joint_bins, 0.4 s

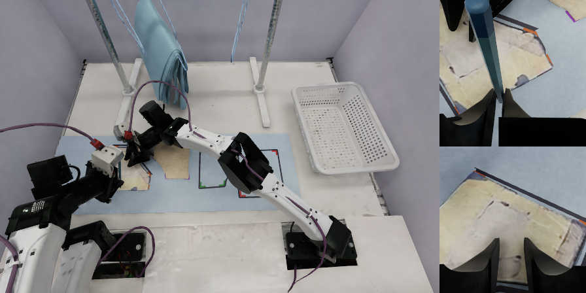R joints 54 166 141 -9 -63 -33, 266 298 22, -50 83 -26, 85 52 1, 24. L joints 17 34 20 -40 30 37, 178 291 74, 63 -32 -71, -48 -88 -2, 7. Camera -10 7 692, 44 -3 -90, -1 -100 3

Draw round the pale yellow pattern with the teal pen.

128 128 128 128 128 128 68 73 133 117 187 110 84 0
